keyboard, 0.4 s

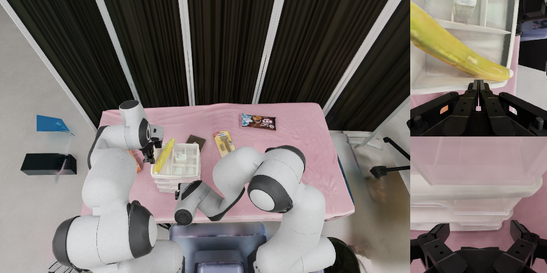R -98 1200 430, 2 80 60, 100 0 -2, 85. L -264 999 505, 7 98 -19, 2 -19 -98, 2. Camera 1244, -2 85 53, 100 2 0

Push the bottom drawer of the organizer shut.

R> a1 r16 s34 k1 L> a3 r32 w6 z40
